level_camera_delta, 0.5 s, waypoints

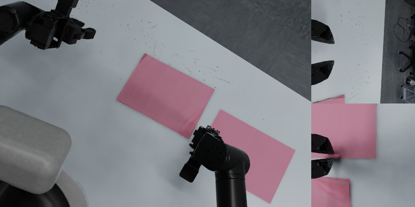R 183 1200 223, 17 94 29, -86 0 50, 8. L -232 1063 567, 30 82 49, 85 1 -53, 36. Camera 1215, 0 96 27, 100 0 0

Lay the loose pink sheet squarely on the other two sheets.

R487470516500500500492 L500500500500500500499
